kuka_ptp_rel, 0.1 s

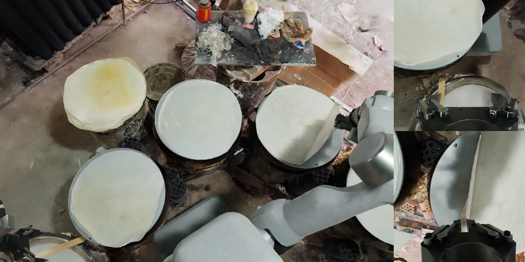R joints -62 -58 -43 97 -25 37 12, 145 -710 915, 12 -20 -97, 84 54 0, 10. L joints 85 59 -11 -87 -67 -23 78, 329 450 939, -30 -15 -94, -95 5 29, 88. Camera 127 -31 1899, 29 -18 -94, -52 -85 0

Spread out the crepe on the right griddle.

R: PTP_REL {A1 0.59, A2 2.12, A3 -1.66, A4 -0.56, A5 -1.32, A6 -1.85, A7 0.26}
R: GRIP(0.0)
L: GRIP(87.5)
